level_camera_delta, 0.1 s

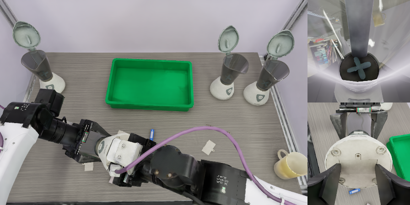R -72 535 158, -84 36 40, 32 -27 91, 56. L -136 606 202, 72 69 -4, 32 -27 91, 61. Camera 850, 0 86 50, 100 -1 0

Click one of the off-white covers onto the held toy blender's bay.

R511496496500499500472 L498500501501500500460
